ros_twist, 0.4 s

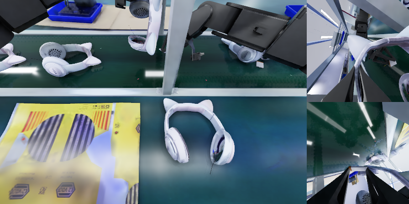R 646 -30 90, 10 66 -74, -70 57 42, 40. L 677 38 253, -17 -98 -13, -37 18 -91, 11. Base. Camera 219 26 388, 51 -1 -86, -1 -100 0

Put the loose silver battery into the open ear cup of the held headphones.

right_twist: {linear: {x: 0.083, y: 0.027, z: 0.079}, angular: {x: 0.51, y: 0.43, z: -0.24}}
right_gripper: {position: 0.025}
left_twist: {linear: {x: 0.000, y: 0.000, z: 0.000}, angular: {x: 0.00, y: 0.00, z: 0.00}}
left_gripper: {position: 0.000}
cmd_vel: {linear: {x: 0.000, y: 0.000}, angular: {z: 0.000}}
